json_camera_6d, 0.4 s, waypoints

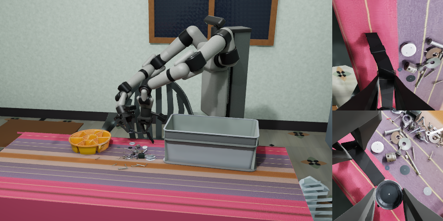R -189 101 1909, 40 89 -20, -77 21 -61, 34. L -112 109 1893, -7 94 35, -20 33 -92, 19. Camera 829, 0 -94 -34
{"right": {"position": [-0.189, 0.101, 1.909], "rotation": [0.502, -0.395, -0.769, -0.767, 0.208, -0.607], "gripper": 0.034}, "left": {"position": [-0.112, 0.109, 1.893], "rotation": [0.978, 0.134, -0.159, -0.195, 0.327, -0.925], "gripper": 0.019}}

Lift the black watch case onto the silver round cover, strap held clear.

{"right": {"position": [-0.195, 0.123, 1.917], "rotation": [0.493, -0.395, -0.775, -0.769, 0.219, -0.600], "gripper": 0.024}, "left": {"position": [-0.117, 0.131, 1.900], "rotation": [0.976, 0.135, -0.170, -0.206, 0.330, -0.921], "gripper": 0.007}}
